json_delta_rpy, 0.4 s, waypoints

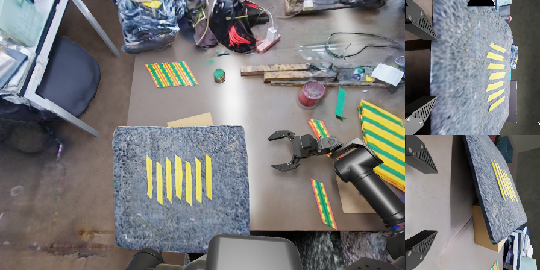R 411 -120 54, -4 84 -54, 100 7 3, 108. L 14 274 -28, 97 2 -25, 2 -100 0, 108. Camera 168 22 990, 33 14 -93, 4 -99 -13

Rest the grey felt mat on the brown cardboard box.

{"right": {"position": {"x": -44.8, "y": -50.2, "z": 9.0}, "rotation": {"roll": -0.4, "pitch": -1.1, "yaw": -3.2}}, "left": {"position": {"x": 47.5, "y": 3.1, "z": 29.7}, "rotation": {"roll": 0.0, "pitch": -7.8, "yaw": 0.0}}}
